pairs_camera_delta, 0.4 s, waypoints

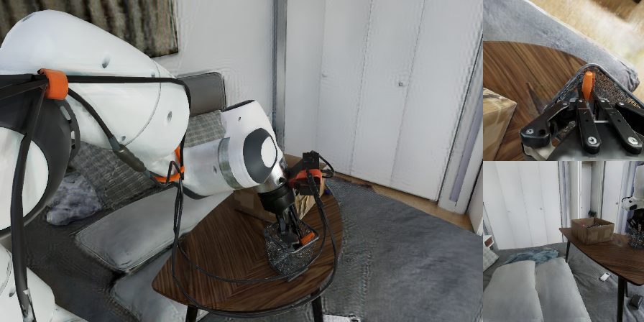R 130 186 729, 40 84 35, -19 46 -87, 13. Camera 581, -3 -89 -46

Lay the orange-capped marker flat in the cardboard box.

position x=-1 y=+0 z=-1 rotation rx=-0.2 ry=+0.0 rz=+0.2 grip=-13
